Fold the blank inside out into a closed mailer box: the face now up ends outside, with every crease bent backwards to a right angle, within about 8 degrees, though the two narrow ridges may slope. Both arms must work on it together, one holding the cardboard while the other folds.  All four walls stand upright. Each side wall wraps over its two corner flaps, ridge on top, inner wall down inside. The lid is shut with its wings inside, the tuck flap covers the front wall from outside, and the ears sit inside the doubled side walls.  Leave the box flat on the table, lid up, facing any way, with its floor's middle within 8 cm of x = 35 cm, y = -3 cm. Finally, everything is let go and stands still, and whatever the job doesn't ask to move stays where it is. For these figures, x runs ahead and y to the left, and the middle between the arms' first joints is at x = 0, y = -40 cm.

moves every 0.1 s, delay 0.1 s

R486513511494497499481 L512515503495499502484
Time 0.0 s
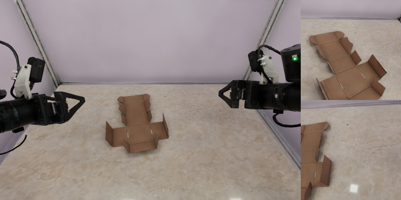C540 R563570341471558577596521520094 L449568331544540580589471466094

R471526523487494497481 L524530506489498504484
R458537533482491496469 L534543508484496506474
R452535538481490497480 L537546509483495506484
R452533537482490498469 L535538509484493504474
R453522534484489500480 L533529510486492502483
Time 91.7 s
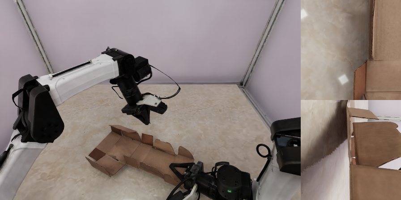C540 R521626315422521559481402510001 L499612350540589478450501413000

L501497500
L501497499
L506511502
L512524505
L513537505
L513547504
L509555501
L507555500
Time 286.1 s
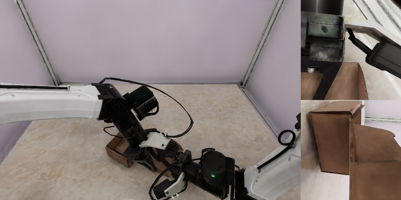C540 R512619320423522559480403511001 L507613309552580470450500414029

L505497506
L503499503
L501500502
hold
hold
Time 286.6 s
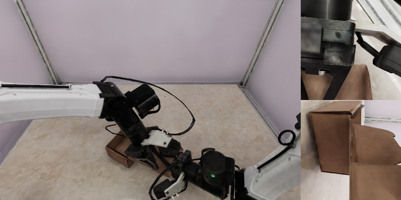C540 R512619320423522559480403511001 L508612311553580471450502413029

hold
L498498497
L495496493
L492480495
L488464499
L479465514
L472468527499500498500
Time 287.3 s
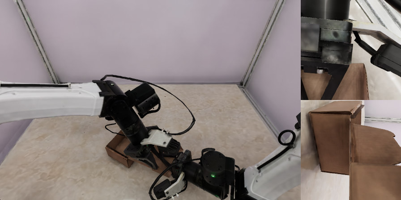C540 R512619320423522559480403511001 L508610311552580471449502414029

L463480537
L460487537496501498500
L465489533495504497500
L469494529494505497500
L479499514493505499500
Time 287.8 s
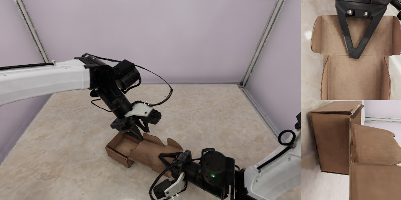C540 R512619320423522559480403511001 L496603331556580477453507412029

L486500498493505499500
L494497487494505499500
L500494483494504498500
L500494485494503498500
L501494486494502499500
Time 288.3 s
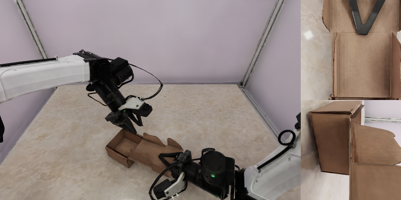C540 R512619320423522559480403511001 L491604336555579474451506413029

L501495487495502499500
L501496491497501499500
L501497494
L501498498
hold
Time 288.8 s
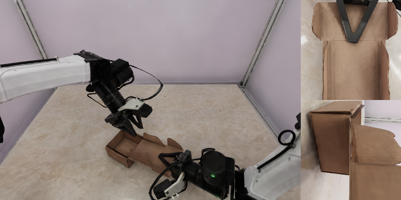C540 R512619320423522559480403511001 L491603333556577470450502414029

hold
hold
L485482495
L471466490
L456455488
L447449488
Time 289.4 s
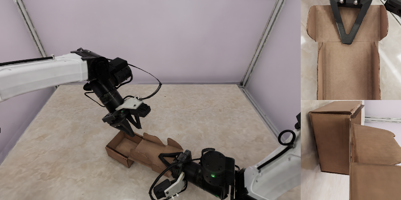C540 R512619320423522559480403511001 L489599331555577469449502414029

R497496500497500495500 L440463495500487501500
R495493500494500491500 L438478498498476502500
R492488500492500488500 L434496502497465503492
R491485500490500486500 L434505510498457504492
R494488497487500481500 L436512519499453504490
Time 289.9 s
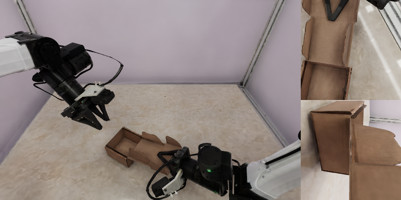C540 R510616320424528559475404513001 L466587326561577481469501405024

R498492493484499475500 L436516526500450505495
R502492489482499471500 L435518529500449506492
R506492486481498470500 L433519530501449506495
R510496484480498467500 L432518529501449506493
R514500482479498465500 L430518528500449506500
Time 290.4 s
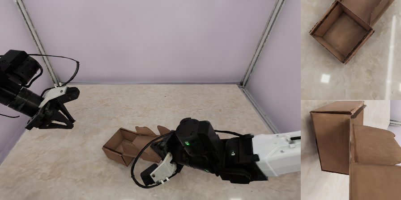C540 R504606322433552553454415525001 L441591329560579515526498404012

R516501482478498464500 L428518528500449506495
R518506481478498462500 L426518527500449506500
R520513480478498461500 L424518526499448507493
R522515480479498462500 L423517524499448507500
R523514479479498463500 L443512520500462506500
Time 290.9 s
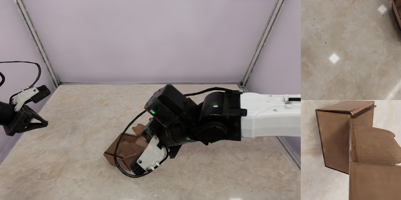C540 R500598321453578540430439537001 L417596334539581543576498435000

R523511479480498464500 L462509516501475505500
R531491477484499472500 L479504512502486504500
R540471475488500479500 L485503510502491504500
R544465475489510487500 L486503508501493504500
R536465479489519494500 L487504508501494504500
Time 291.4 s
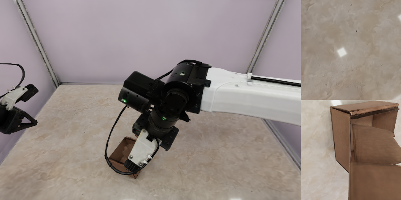C540 R501594319476593527417466543001 L408598337527582550589499454000

R528477483489527498500 L489503506501495504500
R523488485488532501500 L492503505500497503500
R519494487488534502500 L495503503
R515495489489535504500 L498502502
R514495490489537505500
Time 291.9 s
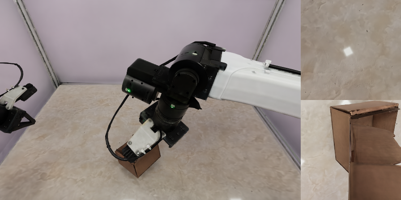C540 R505588317481595524435469569001 L405599339521583552591503458000

R513494491489538505500
R513494491488539506500
R513494491488540506500
R513494492490530504500
R513494492493519502500
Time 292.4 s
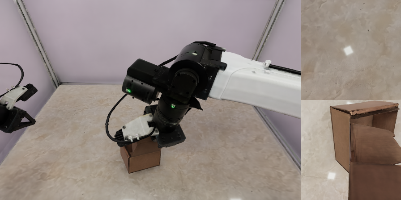C540 R505588316482596522472473592001 L405599339521583552591503458000

R513494493495510500500
R513494494496506498500
R514494494497504498500
R514494494498503498500
R512493495
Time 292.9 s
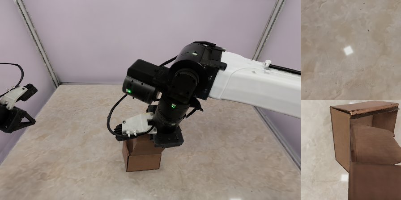C540 R506589315483596520484477596001 L405599339521583552591503458000

R510493496
R507495498
R504498499
hold
hold
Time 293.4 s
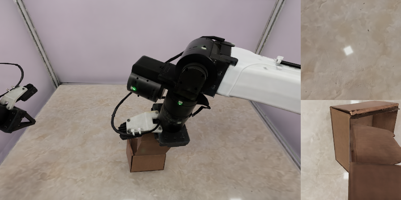C540 R509586314484597520485478596001 L405599339521583552591503458000

R499502501
hold
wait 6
R499501500497509502500
R499501500494520504500
R499501500491529506500
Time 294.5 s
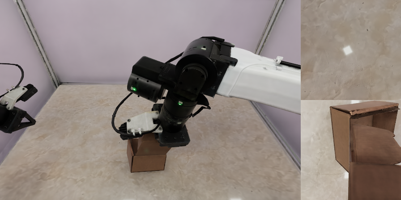C540 R509587314484597519488479597001 L405599339521583551591503458000

R498501499490535507500
R498500499489538508500
R498500498488539508500
R498500498488539508500
R498500498488540508500
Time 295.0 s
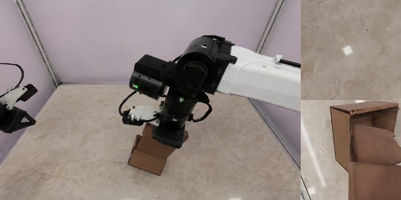C540 R509587315484598515527490596001 L405599339521583551591503458000

R497500498487540507500
R497499498487540507500
R497497499487540507500
R497497499488540507500
R497497498488540506500
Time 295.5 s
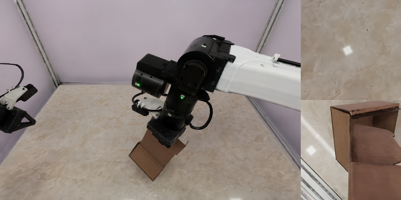C540 R510588315484598509567504574001 L405599339521583551591503458000

R497498498488540506500
R497498498487540506500
R497498499487540505500
R498498499487540505500
R498498499488539504500
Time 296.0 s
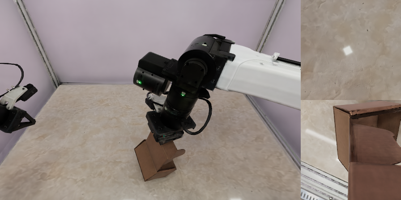C540 R509588314482598504592516536001 L405599339521583551591503458000

R498498499488538503500
R498498499489537503500
R498498499490535503500
R498498500491532502500
R498498500491530502500
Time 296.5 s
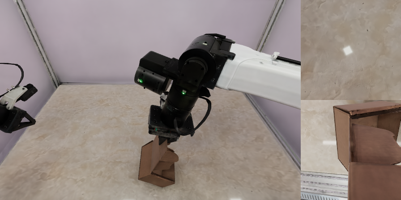C540 R509588314480598500598520493001 L405599339521583551591503458000

R498498500492529502500
R498498501493527502500
R498498501494524502500
R493505501496517502500
R488513502498510502500
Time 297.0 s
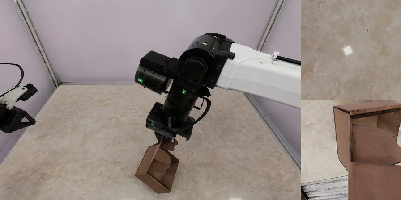C540 R509588314479598499591519462001 L405599339521583551591503458000

R484520503499505502500
R481524503
R484520502
R489517501
R492515499
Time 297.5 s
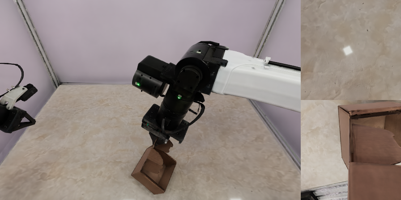C540 R506591315475597500587523457001 L405599339521583551591503458000

R493514498
R494514498
R495514498
R496513498
R499510497499499497500
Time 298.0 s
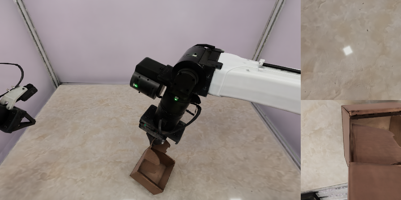C540 R504593316474597500587523456001 L405599339521583551591503458000

R501505497
R502501498
R503499499
R503499499
R502499499
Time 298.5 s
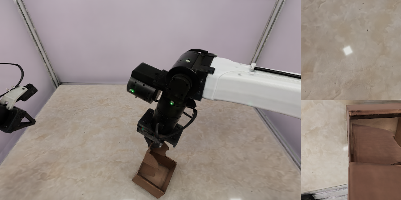C540 R504595315476597499587521456001 L405599339521583551591503458000

R502499499
R502499499
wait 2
R500498500
R500498500
R500498500
R503500499
R506503497501500502500
R508504496
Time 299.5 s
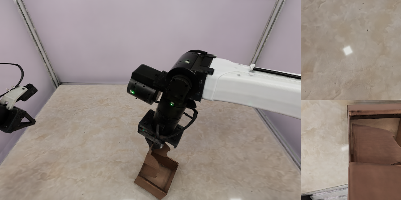C540 R505596314478598498588519456001 L405599339521583551591503458000

R507499497502500505500
R496490502504500509500
R488488506505500511500
R483490508505500511500
R482493509505500511500
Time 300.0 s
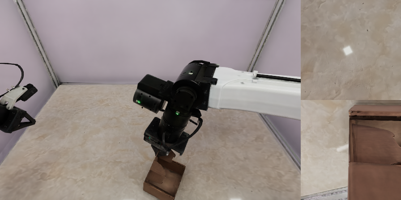C540 R508601313479598498588518456001 L405599339521583551591503458000

R481493510507500513500
R479493511508500516500
R478493512509500518500
R477493512509500519500
R475492513510500519500
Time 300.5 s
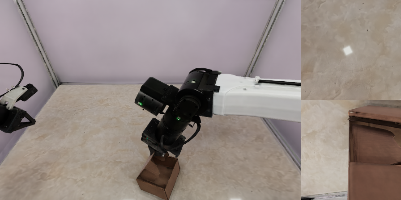C540 R504603315469595502586529457001 L405599339521583551591503458000

R474491514510500520500
R468491517512500523500
R462490519514500527500
R457489522516500531500
R453485524517500534500
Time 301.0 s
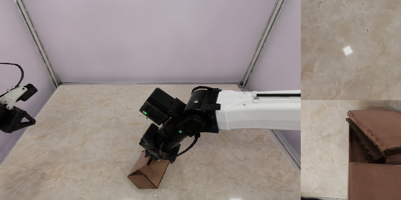C540 R500610317455589509580544460001 L405599339521583551591503458000

R447482528518500534500
R442479531518500534500
R440482533518500533500
R440490533517500531500
R438496535516500528500
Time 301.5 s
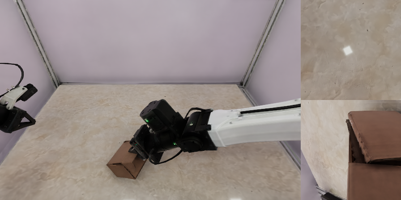C540 R486613323431570520563571467001 L405599339521583551591503458000

R433492538515500526500
R430491540514500525500
R429492541514501523500
R434492539512501519500
R438491538510501516500
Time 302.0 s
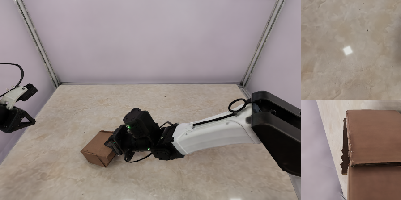C540 R463619333416548526543587477001 L405599339521583551591503458000

R441490538509501513500
R443490538508501512500
R452491532507501509500
R461491528505501507500
R470492524504501505500
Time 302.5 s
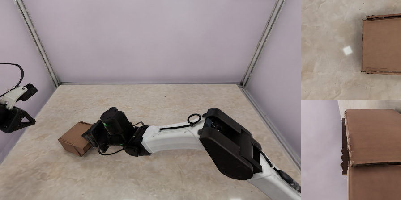C540 R440622343411536529532593483001 L405599339521583551591503458000

R472491524504501504500
R481493519504501503500
R491495515503501502500
R500496511
R501490511503501503500
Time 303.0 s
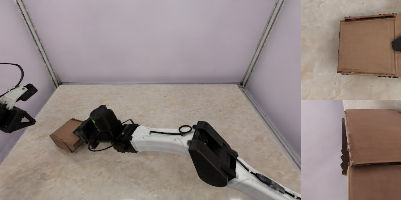C540 R431622347411534529531594483001 L405599339521583551591503458000

R501491511503501503500
R501491511503501503500
R501491510503501503500
R500491508503501503500
R498493504503500503500
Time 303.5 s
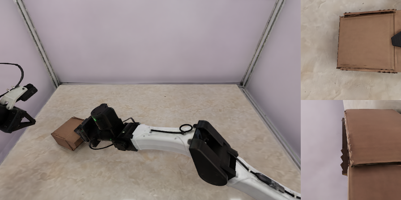C540 R432622349411534530530594484001 L405599339521583551591503458000

R497493499502500503500
R497494498
R498495498
R498496499
R499498499
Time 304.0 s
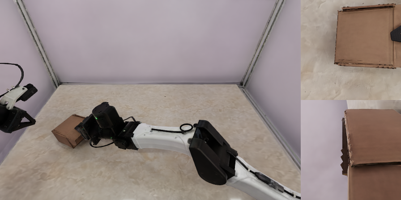C540 R432620351410532531529595485001 L405599339521583551591503458000

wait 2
R500502499
R500502499
R500502499
R500502499
R500502499
R500502499
R500502499
R500503498 L505511515
R501503498500500501500 L511521529
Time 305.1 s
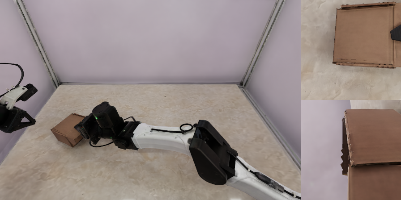C540 R432620351410530531527595486001 L405599339521583551591503458000

R502504498 L515531543
R502505498501500502500 L517536549
R502499499502500503500 L514537551503497501500
R502493500503500505500 L513536551504496501500
R502493499502500504500 L508531536504496502500
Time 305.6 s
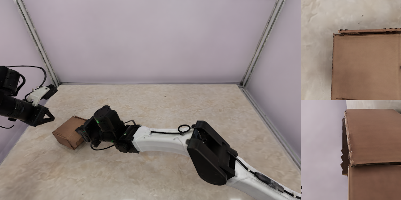C540 R432623350410530531527595486001 L411611354524584548589500455000

R503493499502500504500 L503526522504496502500
R503492500 L499521510504497502500
R502492500 L498523504503497502500
R502491500500500500514 L499523501
R502490500500500500508 L499522500
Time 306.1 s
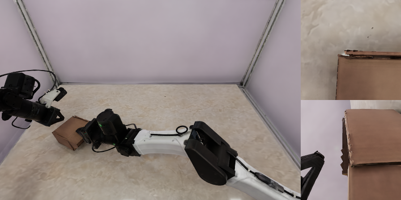C540 R433624350409525532523597488001 L413619361523583551590501457000

R502490500500500500512 L500518500
R502490500 L500517500
R501488500501500500505 L500514498
R501485501 L500512497
R514480495 L500509497
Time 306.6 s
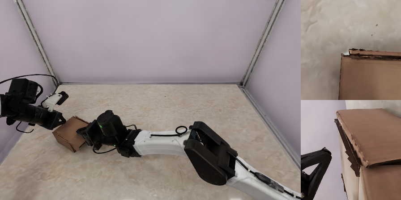C540 R433626350409527532524596487013 L412624362522582552591502458000

R527478490 L500508496
R539473486 L500509496
R541468486503500505500 L500509495
R541467488504500507500 L500508496
R541469489504500507500 L500505497
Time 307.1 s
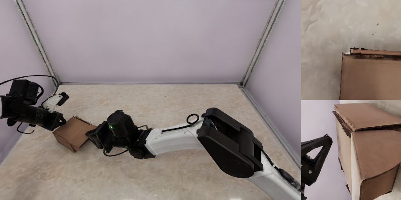C540 R446623344411532531529595485013 L413625361522583552591503458000

R525472493522493495500 L500502500
R510475497540487483500
R498478502555482473495
R497488502562480464495
R496491502566479460495
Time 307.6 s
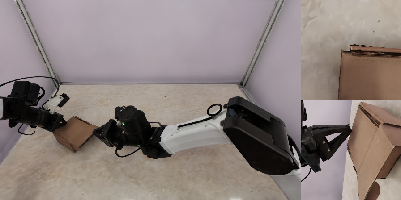C540 R455614340411533532541589519010 L412626361520583552591503459000

R498491501568479457500
R498491499569479456494
R497491497569479455500
R499494500551484467500
R501497503533490478500
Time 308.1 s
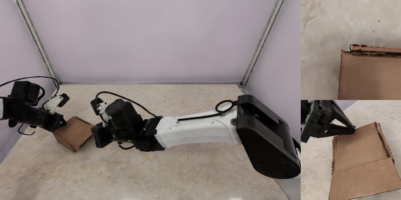C540 R453609339420544541554525580000 L412626361520583552591503459000

R502500506517495488500
R501498507509499494500
R499494507505500498500
R498493506503500500500
R498493505
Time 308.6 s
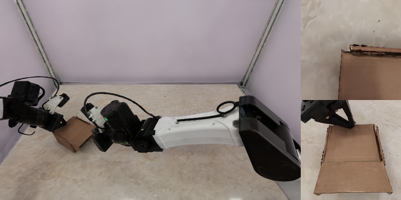C540 R453610339424547544550500587000 L412626361520583552591503459000

R498496504
R499501502
R499502501
R500504501
R500504501
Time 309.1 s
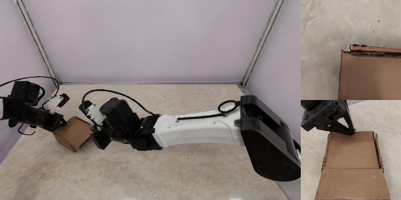C540 R452607339423545545550499587000 L412626361520583552591503459000

R500504500
R500504501
R500504500
R500504500
R500504500
R500504500
R500504500
R485511508
R470518516
R464528520499501499500
R469546517498501496500
R485559508497501493500
R494559503497500493500
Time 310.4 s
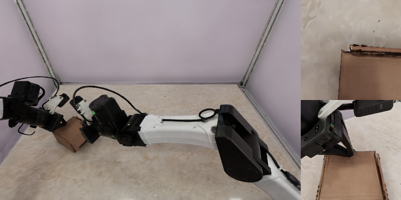C540 R441610346421541546550499586000 L412626361520583552591503459000

R500546499498500495500
R502531498
R503524498
R505525497
R507529495 L500501500
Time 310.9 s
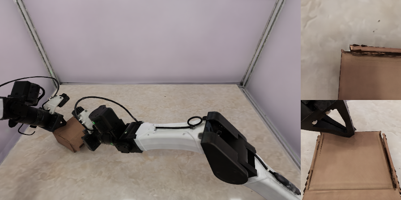C540 R441621346423545546550499586000 L412626361520583552591503459000

R508528495
R507525495 L501501499
R505521496 L502501499
R501518498 L502501498
R498518500 L503501498
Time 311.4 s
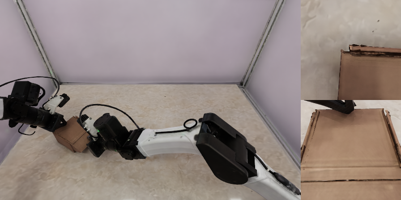C540 R443628345424546545550499586000 L413626361521583552591503458000

R496521501 L502501498
R494526502 L502501497
R495523501 L501501497
R498518500 L500501498
R500514499 L499501498
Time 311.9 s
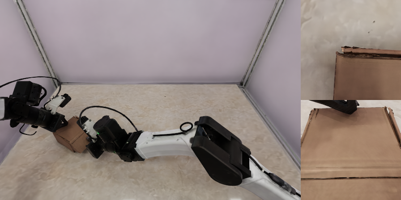C540 R441631345423545545550499586000 L414626361521583551590503457000

R500511500 L498501498
R500510500 L498501498
R500510500 L498501498
R500510500 L498500498
R500508500 L498499500
